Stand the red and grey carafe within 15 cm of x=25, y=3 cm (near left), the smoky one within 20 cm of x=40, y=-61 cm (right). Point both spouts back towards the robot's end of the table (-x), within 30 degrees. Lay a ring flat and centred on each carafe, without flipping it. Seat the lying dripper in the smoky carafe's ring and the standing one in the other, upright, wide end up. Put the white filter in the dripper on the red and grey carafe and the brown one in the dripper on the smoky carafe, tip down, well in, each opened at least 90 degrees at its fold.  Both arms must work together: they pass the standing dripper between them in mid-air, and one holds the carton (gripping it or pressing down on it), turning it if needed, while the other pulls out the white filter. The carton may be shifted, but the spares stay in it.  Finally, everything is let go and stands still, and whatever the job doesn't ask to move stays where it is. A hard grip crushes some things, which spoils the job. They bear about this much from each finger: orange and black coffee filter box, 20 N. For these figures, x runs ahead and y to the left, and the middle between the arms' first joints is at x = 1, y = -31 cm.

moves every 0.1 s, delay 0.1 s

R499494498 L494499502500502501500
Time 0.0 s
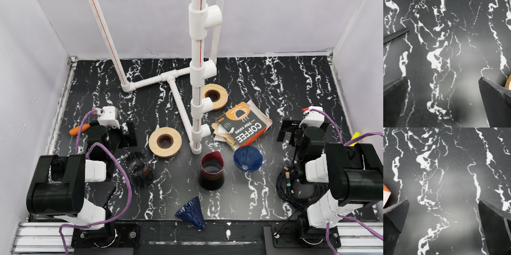C560 R589732382514532594599497486091 L433732382510537592599489494091

R498489496 L489497504500503502500
R491476492500499500500 L479494510499508506500
R484463489501498500500 L470488516500511509500
R486470490 L478485517501512508500
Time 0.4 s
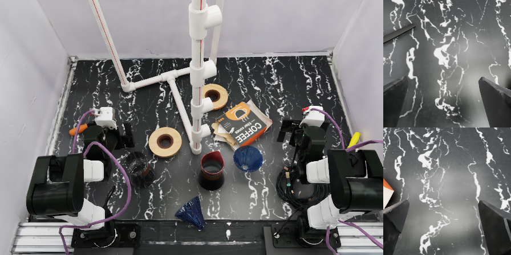C560 R588728381513532594599497488091 L429733382509540591599491494091

R483476488498499499500 L482483518502514509500
R481484487494499499500 L487486515500517510500
R477481486494499500500 L483485516499517511500
R470471488497498500500 L482481517500517513500
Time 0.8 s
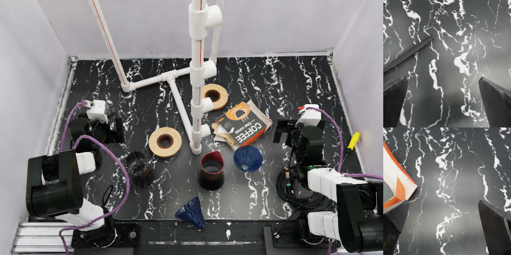C560 R579721376506533594600495495091 L420729387514541590599501484091

R469470489497499501500 L489481514500517514500
R468476487495500500500 L494484511499517514500
R468481485494500500500 L497483510498516514500
R469481484495500500500 L498480510498515515500
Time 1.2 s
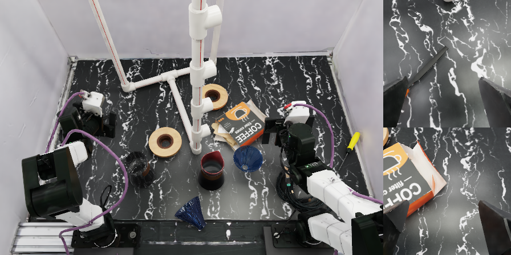C560 R568713373499535594600495503091 L416725391519543588596512474091

R470480484496501500500 L499478510499515515500
R469478484496501500500 L502476509499514515500
R469477484497501501500 L506475508500514515500
R469477483497501501500 L507472508500514515500
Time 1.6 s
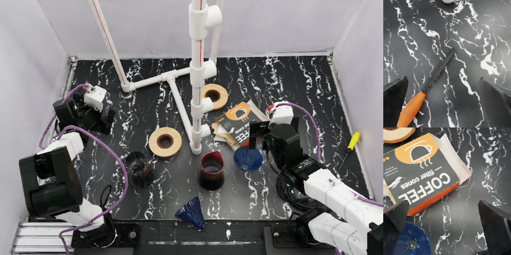C560 R553709367492541591599494512091 L415721393522550584589525462091

R470479483497501501500 L509469508501514516500
R470480482497501500500 L509466508501513517500
R469481483497501500500 L508464507502512518500
R469483482496501500500 L508464506502511518500
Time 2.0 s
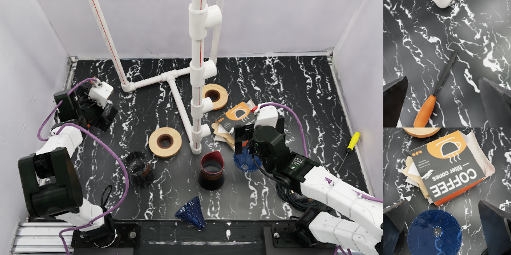C560 R540705360485544588598495519091 L417715395525554580580536451091

R469484482496501500500 L507465506501510518500
R469484483497501500500 L507465505501510518500
R468485483497501499500 L507465505501510518500
R467487483497501499500 L507465504501510517500
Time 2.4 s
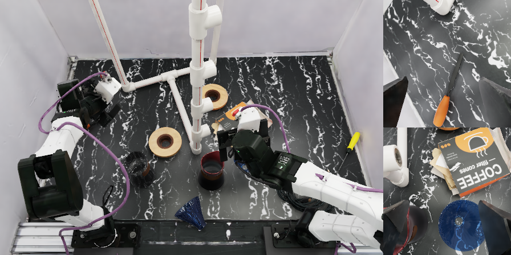C560 R527702353480549585596495526091 L420709397524559577568547444091

R467487483497501499500 L507465503501510517500
R467488484497501499500 L507464503501510517500
R467489484497501499500 L508464502501510518500
R466489485497501499500 L508464502501510518500
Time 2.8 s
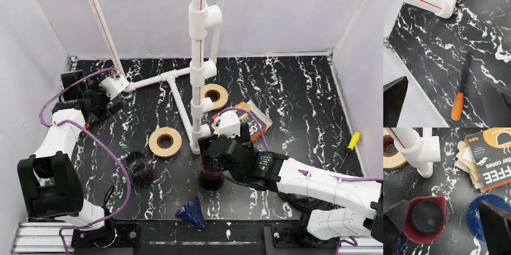C560 R514701347475554580594495532091 L422703398522563575555556437091

R464491487497501499500 L508466501501510518500
R463492488497501499500 L507466501500509517500
R463493490497501498500 L507467500500509517500
R462495491496501498500 L507468501500509517500
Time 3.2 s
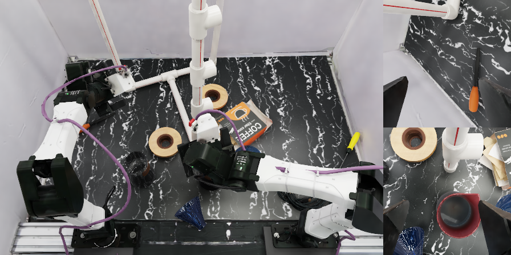C560 R500701342473559576593495537091 L425695399518566573539563433091

R461496492495501498500 L507470501499510517500
R461497492495500498500 L507473500498510517500
R460500491494499498500 L506476501498509516500
R459503490493498498500 L506480500498508515500
